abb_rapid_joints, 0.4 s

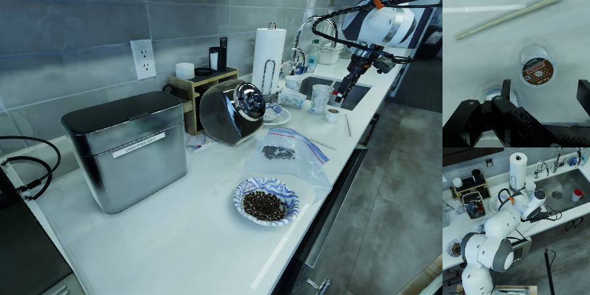R joints 5 25 -31 -108 28 134 -63, 611 -246 104, 16 6 -99, -35 94 0, 70. Camera 81 566 402, 75 -38 -54, -44 -90 1
MoveAbsJ [4.9,25.1,-31.4,-107.6,27.7,134.0,-62.6], vmax, fine, tool0;
g_MoveTo 69.9;

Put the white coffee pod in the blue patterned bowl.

MoveAbsJ [3.9,28.3,-29.4,-107.6,29.9,136.8,-64.0], vmax, fine, tool0;
g_MoveTo 69.6;
